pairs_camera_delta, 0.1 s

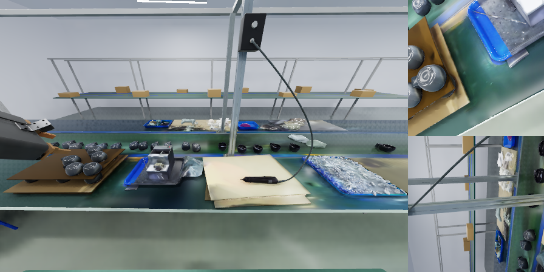R 495 44 144, 0 -33 94, 1 94 33, 72. L -447 23 345, -1 30 96, 79 58 -17, 72. Base. Camera 597, 0 -88 -47

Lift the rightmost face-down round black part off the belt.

R: position x=+0 y=+0 z=+0 | L: position x=+0 y=+0 z=+0 | base forward=+10 left=+0 turn_left=+0.0
